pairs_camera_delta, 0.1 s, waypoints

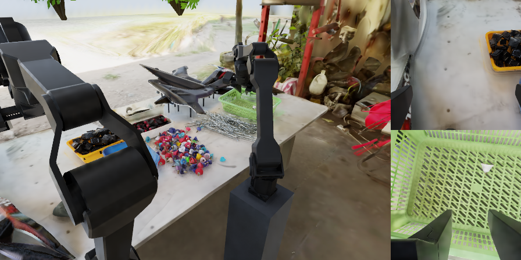R 230 -181 1121, 23 49 84, 84 35 -43, 29. L -367 -26 537, -52 30 80, 73 -33 60, 86. Camera 518, 0 -87 -48

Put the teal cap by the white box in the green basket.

R: position x=-64 y=+22 z=-33 rotation rx=-2.3 ry=-10.0 rz=-6.2 grip=+1 | L: position x=+0 y=-1 z=+0 rotation rx=+0.0 ry=+0.0 rz=+0.1
